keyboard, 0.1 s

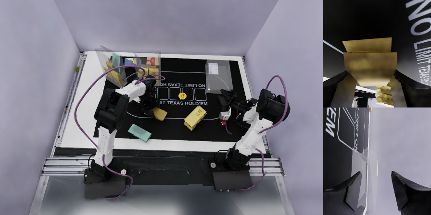R 363 863 560, -81 6 58, -4 -100 5, 57. L -17 917 467, 15 99 -6, 46 -1 89, 53. Camera 933, 2 88 48, 100 -2 0

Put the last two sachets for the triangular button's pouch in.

R> x1 L> a2 r10 s5 k1 x17
